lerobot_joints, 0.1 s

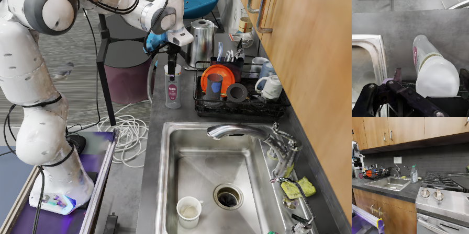R joints 11 1 40 -123 0 124 52, 343 420 173, 1 0 -100, 2 100 0, 89. Camera 394 -527 794, -3 74 -67, 100 4 0
{"j1.pos": 11.1, "j2.pos": 0.7, "j3.pos": 39.8, "j4.pos": -122.9, "j5.pos": -0.4, "j6.pos": 124.1, "j7.pos": 52.5, "grip.pos": 100}

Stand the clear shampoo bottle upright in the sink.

{"j1.pos": 11.1, "j2.pos": 0.7, "j3.pos": 39.8, "j4.pos": -122.9, "j5.pos": -0.4, "j6.pos": 124.1, "j7.pos": 52.5, "grip.pos": 96}
